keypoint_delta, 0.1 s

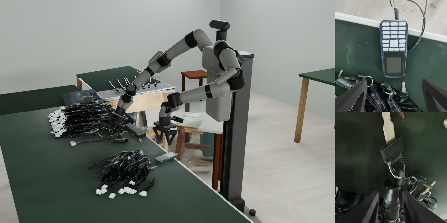R -327 801 1917, -42 89 -16, -16 -25 -96, 28. L -14 724 1561, 0 100 0, 67 0 -74, 68. Camera 829, 0 34 94, 100 0 0

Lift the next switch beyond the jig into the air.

R499505498502501505500498496 L500500500503500497497500504
